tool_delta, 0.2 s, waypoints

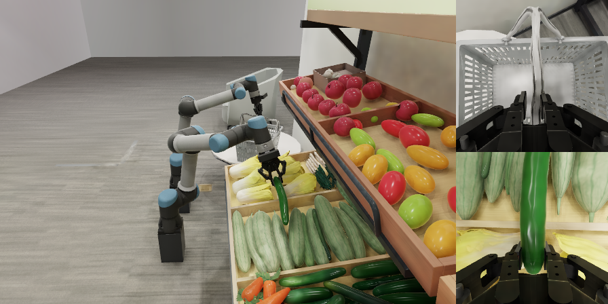R 219 706 1137, 34 92 -21, -94 33 -6, 23. L 239 736 2097, 28 95 -13, -41 0 -91, 17. Camera 1091, 0 44 90, 100 0 0

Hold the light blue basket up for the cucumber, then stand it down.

R490499472508507498477 L506500483501501499483
